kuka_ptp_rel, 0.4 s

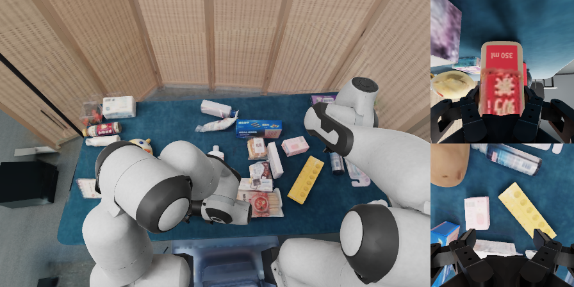R joints -12 -12 -6 -144 -2 131 17, 423 -384 222, 0 0 -100, -98 -20 0, 80. L joints -4 20 -43 -157 63 98 -44, 256 211 73, 27 87 -41, -95 30 0, 56. Camera 8 39 1064, 46 -1 -89, -6 -100 -2

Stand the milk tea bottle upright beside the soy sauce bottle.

R: GRIP(80.3)
L: PTP_REL {A1 0.00, A2 -0.17, A3 -0.15, A4 -0.11, A5 -0.26, A6 -0.18, A7 0.17}
L: GRIP(81.6)
